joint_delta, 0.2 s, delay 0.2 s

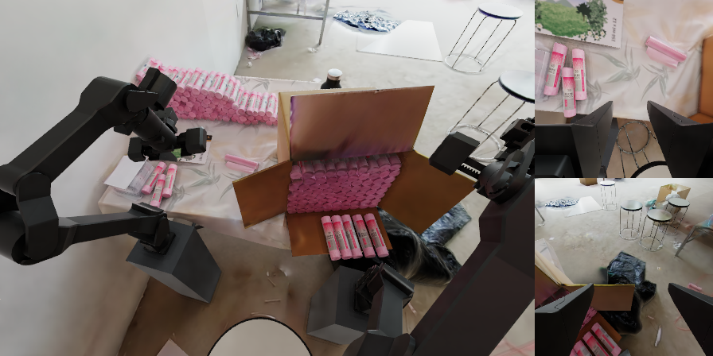R joints -27 43 73 -65 1 1, 181 -381 332, 72 -39 -57, -48 -88 0, 86. L joints -6 57 59 -76 3 -25, 183 258 174, 28 -7 -96, 29 -94 16, 39. Camera -155 -71 653, 56 15 -81, 26 -97 0

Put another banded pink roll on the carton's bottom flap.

L723533361663482723500
